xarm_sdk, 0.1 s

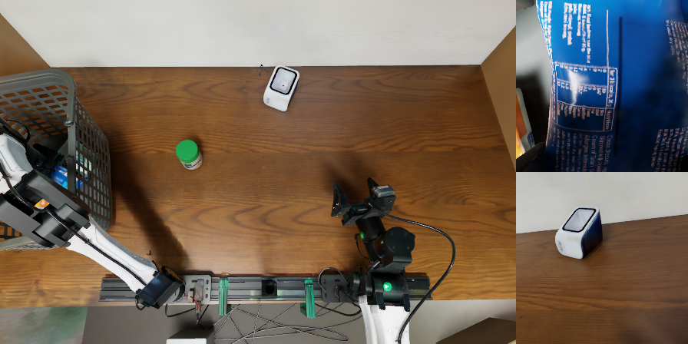R 243 -219 179, 97 20 -13, 19 -97 -15, 90. L 319 627 77, 6 20 -98, 94 -34 -1, 57. Camera 19 18 871, 35 0 -94, -1 -100 0
right.set_servo_cartesian([242.9, -218.6, 179.0, -131.5, -78.6, -37.2])
right.set_gripper_position(783)
left.set_servo_cartesian([319.3, 626.7, 76.8, -179.2, -11.9, 70.0])
left.set_gripper_position(500)

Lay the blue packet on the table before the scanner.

right.set_servo_cartesian([243.8, -207.2, 193.4, -118.1, -74.7, -46.6])
right.set_gripper_position(738)
left.set_servo_cartesian([322.3, 621.9, 124.0, -182.6, -14.7, 69.7])
left.set_gripper_position(483)
